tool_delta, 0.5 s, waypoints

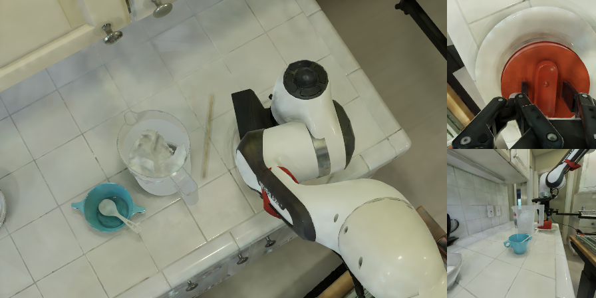R 118 1408 362, -1 100 -3, -17 3 98, 48. Camera 1492, 0 97 24, 100 0 0

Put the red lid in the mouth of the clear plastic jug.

R496501503497499499452
